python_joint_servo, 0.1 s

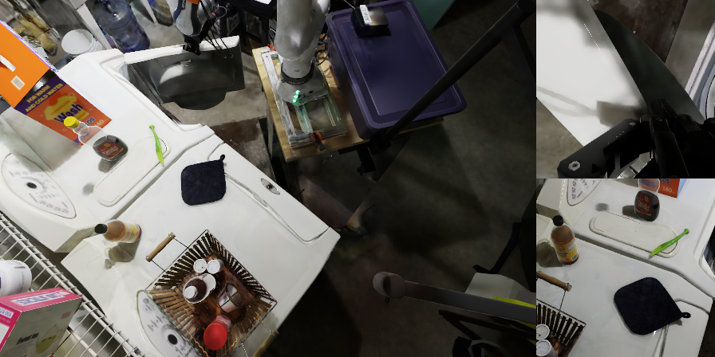R joints -44 18 4 -141 -4 159 5, 371 -300 -29, -1 0 -100, 65 76 -1, 0. Camera 289 637 930, -7 -26 -96, -96 26 0
arm.servo_j([-0.764, 0.319, 0.073, -2.459, -0.069, 2.774, 0.086])
arm.gripper.move(0.000)

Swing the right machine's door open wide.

arm.servo_j([-0.844, 0.335, 0.076, -2.408, -0.048, 2.743, -0.047])
